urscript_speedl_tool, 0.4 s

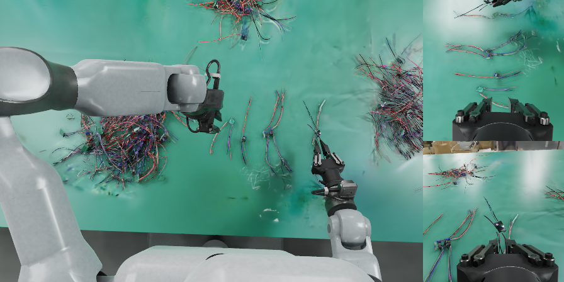R 325 1165 221, -7 56 83, 100 4 6, 16. L 21 1050 248, 31 95 -4, -14 0 -99, 30. Camera 1244, 0 98 19, 100 0 0

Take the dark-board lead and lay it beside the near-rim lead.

speedl(in_tool([-0.060, 0.173, -0.060, -0.41, -0.03, 0.22]), a=5) # right
rq_move(255) # right
speedl(in_tool([0.000, 0.000, 0.000, 0.00, 0.00, 0.00]), a=5) # left
rq_move(166) # left
